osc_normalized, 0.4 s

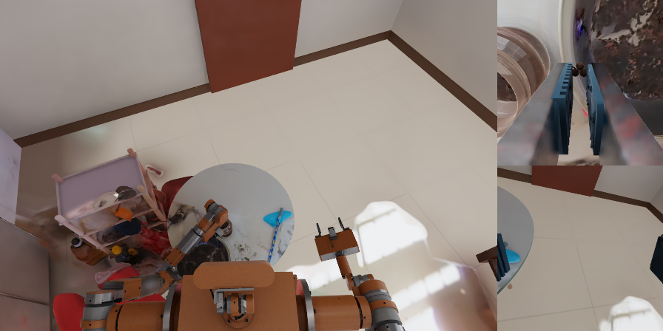R 391 -382 258, 94 2 -35, 13 -95 29, 88. L 411 142 126, -7 5 -100, -76 64 9, 8. Camera -81 -42 1470, 55 1 -83, -3 -100 -2

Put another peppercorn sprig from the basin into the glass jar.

[0.000, 0.000, 0.000, 0.000, 0.000, 0.000, -1.00, 0.322, -0.185, 0.226, -0.059, -0.098, 0.004, 0.94]
